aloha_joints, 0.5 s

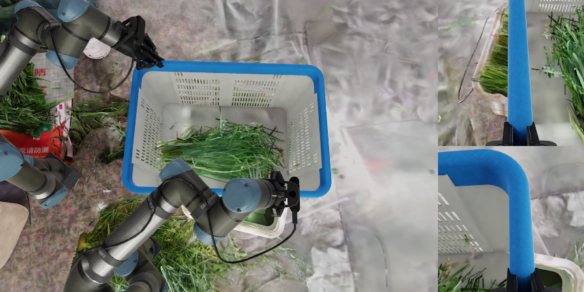R joints -99 -92 -75 -77 71 40, 554 -613 696, 36 -41 -84, -80 -60 -5, 14. L joints -94 -105 -60 -80 62 42, 659 -9 700, 33 -52 -79, -80 -59 5, 14. Camera 398 -472 1537, 17 14 -98, 61 -79 0
[-1.641, -1.835, -1.050, -1.403, 1.083, 0.731, 0.15, -1.730, -1.607, -1.306, -1.347, 1.243, 0.705, 0.16]

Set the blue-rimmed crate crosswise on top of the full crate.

[-1.679, -1.924, -0.927, -1.446, 1.077, 0.743, 0.00, -1.772, -1.616, -1.298, -1.347, 1.240, 0.711, 0.00]
